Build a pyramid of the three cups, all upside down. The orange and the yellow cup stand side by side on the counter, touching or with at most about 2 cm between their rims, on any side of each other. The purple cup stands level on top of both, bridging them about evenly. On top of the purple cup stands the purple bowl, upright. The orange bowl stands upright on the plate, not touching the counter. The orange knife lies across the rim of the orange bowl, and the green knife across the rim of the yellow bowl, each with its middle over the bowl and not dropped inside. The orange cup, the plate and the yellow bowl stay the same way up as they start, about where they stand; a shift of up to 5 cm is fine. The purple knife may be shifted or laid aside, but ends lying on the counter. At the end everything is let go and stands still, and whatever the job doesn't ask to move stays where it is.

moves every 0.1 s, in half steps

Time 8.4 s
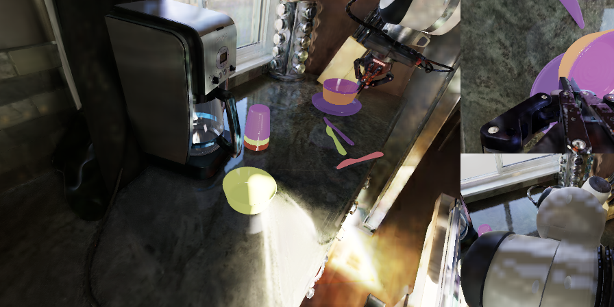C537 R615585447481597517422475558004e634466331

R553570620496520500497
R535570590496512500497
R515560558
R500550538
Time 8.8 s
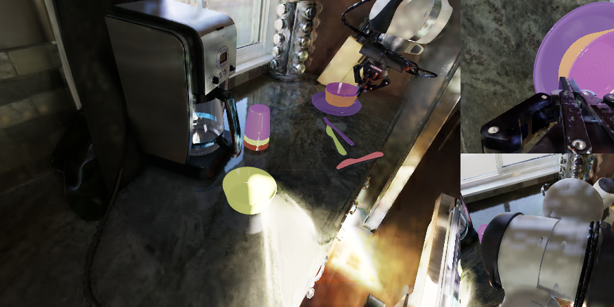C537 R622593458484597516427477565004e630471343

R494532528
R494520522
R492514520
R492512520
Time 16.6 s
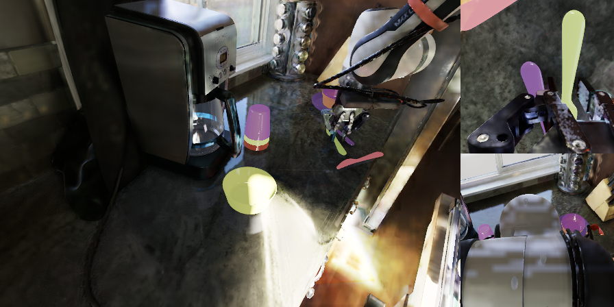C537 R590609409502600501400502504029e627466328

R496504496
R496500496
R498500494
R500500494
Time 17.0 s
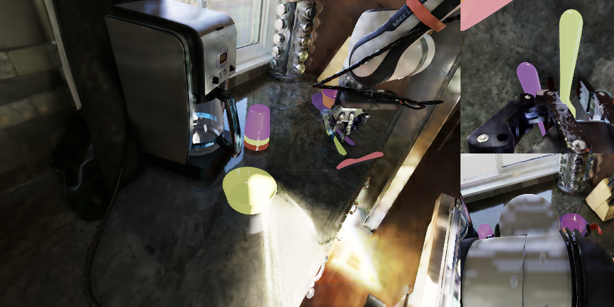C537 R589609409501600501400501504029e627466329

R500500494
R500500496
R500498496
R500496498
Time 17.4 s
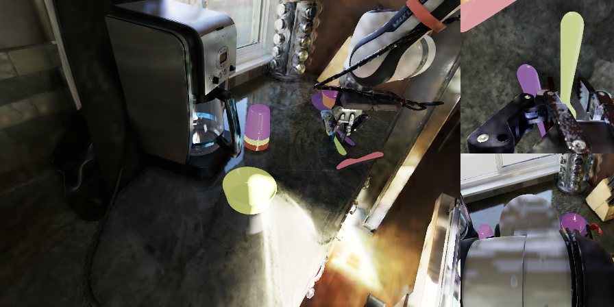C537 R589609408500600500400500503029e627466329

R500496498
R500496498
R500496498
R500496498500500500470
R500496498500500500470
R500498498500500500473
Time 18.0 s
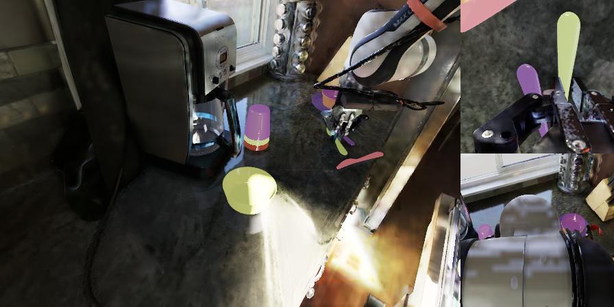C537 R589609408500600501400500503016e627466328

R500498498500500500483
R500500498500500500485
R500500500500500500485
R500500500500500500485
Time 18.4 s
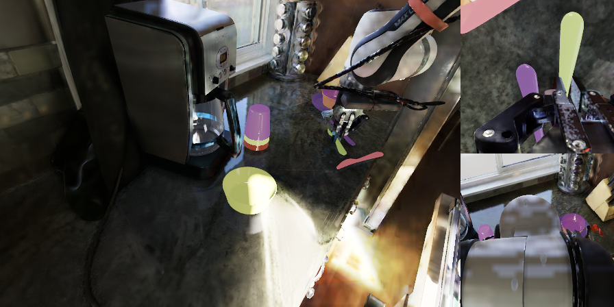C537 R589609408500600501400500503015e627465328

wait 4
R490498488
R480496476
R470476460
R462458450
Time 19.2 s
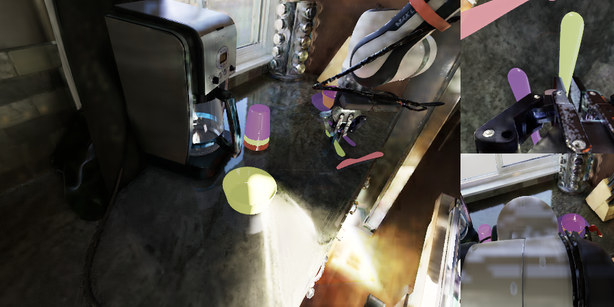C537 R586608405499600501400499502015e628465326

R457430442
R457410438500506498490
R441416417500508496490
R423428393500510496490
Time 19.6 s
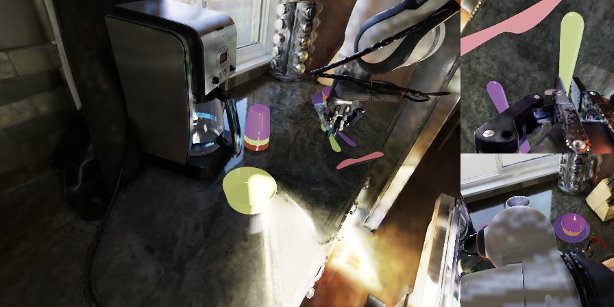C537 R576597396498600500400498503015e633462317

R409456373500512496490
R401476363500514494490
R395490367500516494490
R389494375500516494490
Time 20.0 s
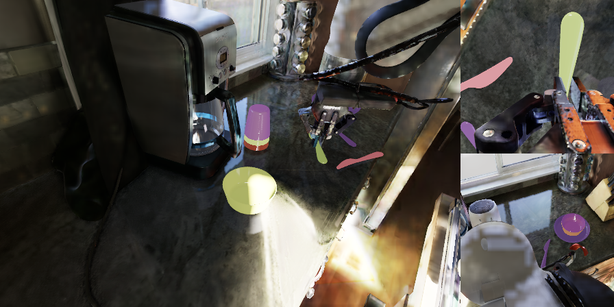C537 R559592375499600501400499507015e636462310

R379496389498516496490
R369496399498518496490
R355498411496518496490
R343506417496518496490
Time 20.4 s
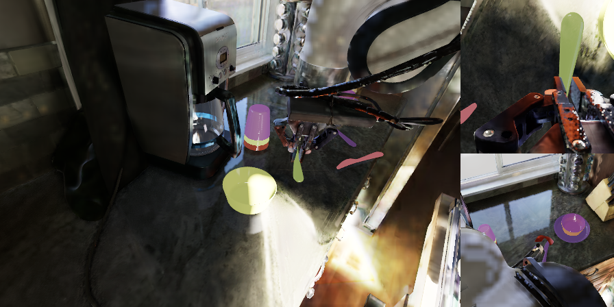C537 R541590358498600503401497512015e631462308

R343516423494516494490
R347524425494514494490
R375534443496512492490
R404540461496510492490
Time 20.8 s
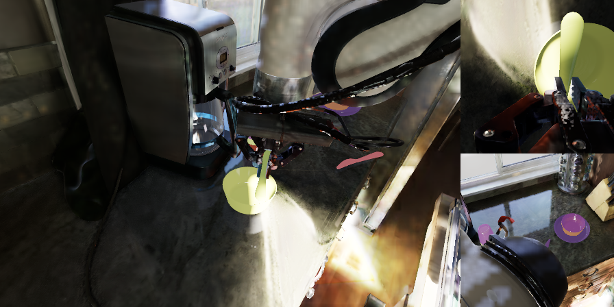C537 R521591345497600501401497516015e621464313

R440544483498508492490
R466544500498506492490
R480532508500506494490
R484522510502504494490
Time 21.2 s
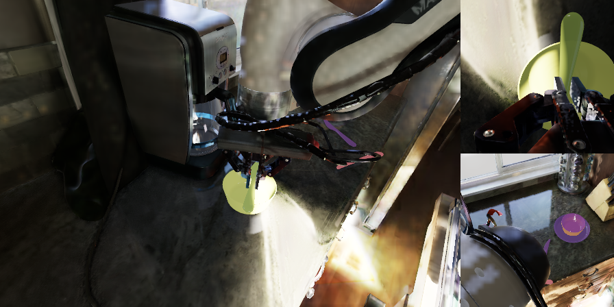C537 R517595343499600500402499517015e615466316

R486514510502504496490
R486510510
R486510508
R488510508502504496490
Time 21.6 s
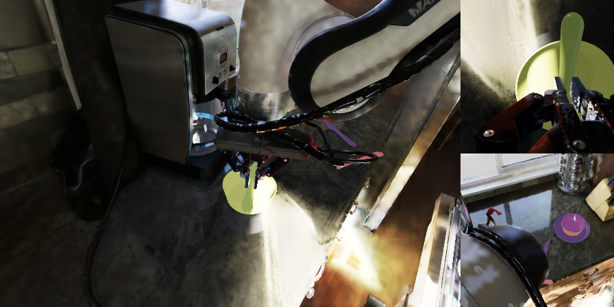C537 R516596344499600500402499518015e614466316

R490512508
R494510504
R498506502
hold
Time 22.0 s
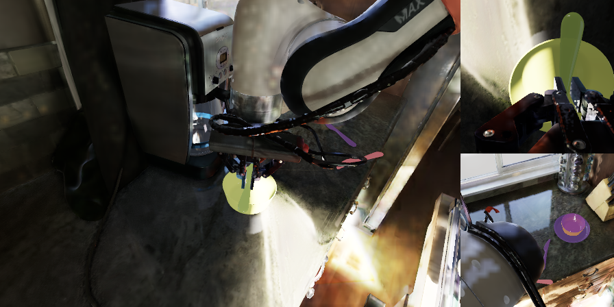C537 R515597344500600501402500519015e612467317

hold
hold
hold
hold
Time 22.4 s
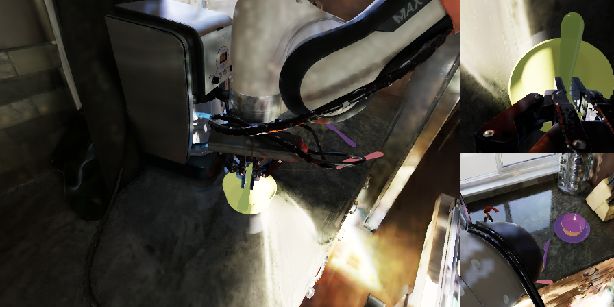C537 R515597344501600501402501519015e612467317

hold
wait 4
R504500500500500500515
R504500500500500500515
R504500500500500500515
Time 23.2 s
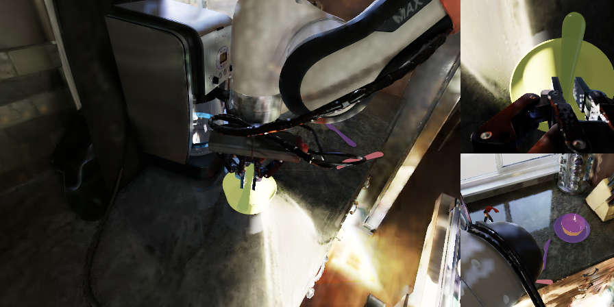C537 R515597344501600500402501519026e612467317

R502498500500500502508
hold
R498496500
R498496500
R498496500
R498496500
R498496500
hold
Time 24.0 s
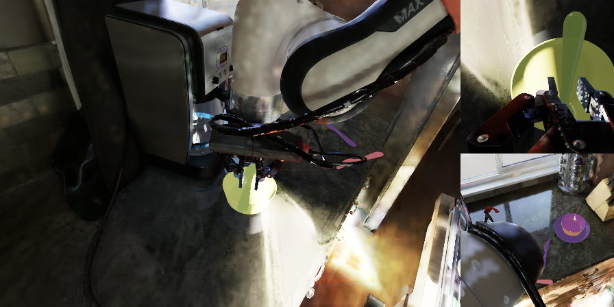C537 R515597344501600501402501519030e612467317

R500484500
R500470500
R514456520500490500500
R532446540502480498500
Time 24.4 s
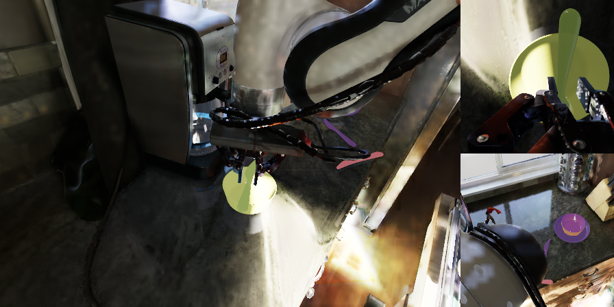C537 R515593346499600502401499517030e615466316

R573444567504456496513
R605444585506438496513
R625448597508424496521
R631452597510416498512
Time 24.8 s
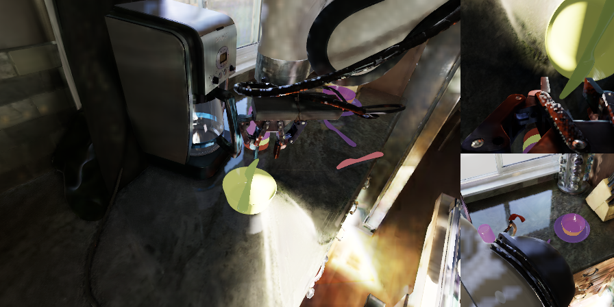C537 R527586359499600506401499487047e624463313

R599454605510412500519
R565456613510408502511
R509460626510408504520
R465468636510406506513
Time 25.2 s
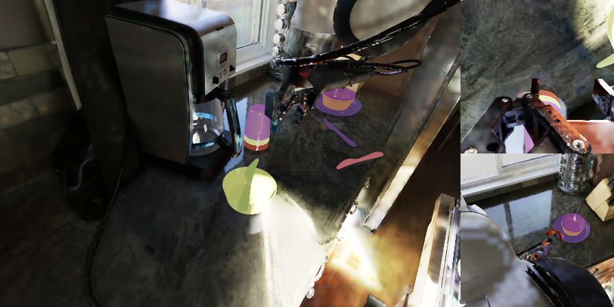C537 R537578376493599510417500444065e632462311

R437476639508416506518
R421484643506424506511
R429500629504444502507
R443512613502458500500
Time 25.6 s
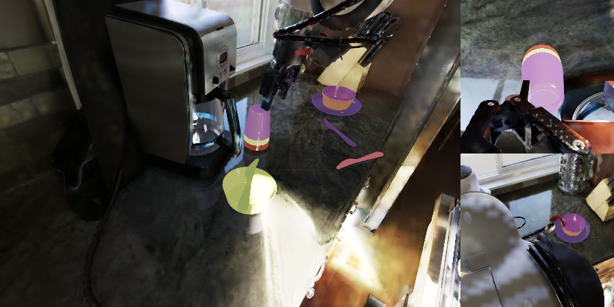C537 R530573394485598511441500419080e627463317

R459524580500474498500
R468528554498486498500
R476524534498492498500
R480516522
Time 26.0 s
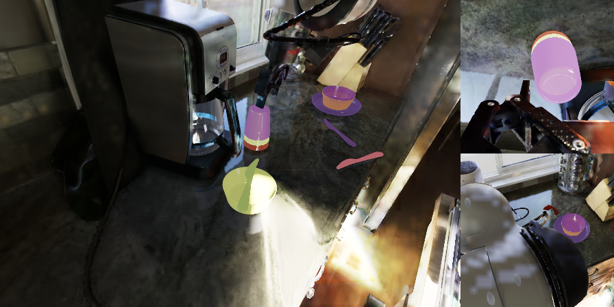C537 R528575400485598511447501415080e622465322

R482510518
R484508516
R484508516
R486510516
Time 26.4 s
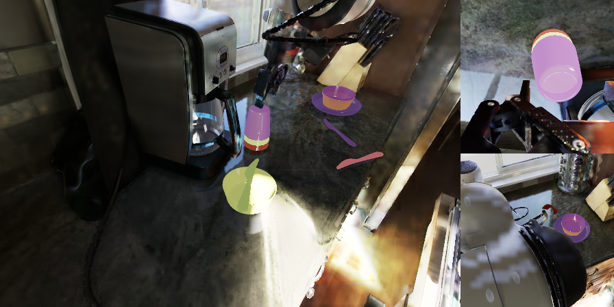C537 R527575401485598511448501415080e621465322

R488510514
R490508510
R494506504
R496500500
